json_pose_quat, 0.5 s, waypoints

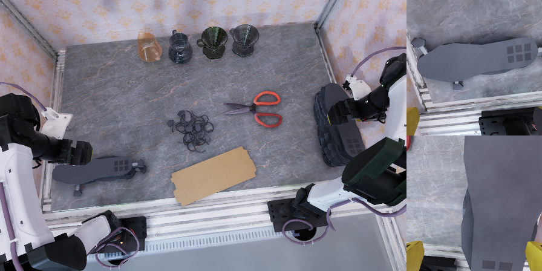R 240 -459 173, 3 9 -100, 2 -100 -9, 80. L 213 365 228, 13 3 -99, -18 -98 -6, 92. Camera -4 3 878, 33 -2 -94, -11 -99 -2
{"right": {"position": [0.240, -0.459, 0.173], "rotation": [0.043, -0.999, -0.010, -0.017], "gripper": 0.080}, "left": {"position": [0.213, 0.365, 0.228], "rotation": [0.022, -0.993, 0.092, -0.063], "gripper": 0.092}}

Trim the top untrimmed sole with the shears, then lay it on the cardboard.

{"right": {"position": [0.278, -0.392, 0.172], "rotation": [0.074, -0.969, -0.147, -0.182], "gripper": 0.077}, "left": {"position": [0.216, 0.360, 0.187], "rotation": [0.004, -0.945, 0.323, -0.054], "gripper": 0.093}}
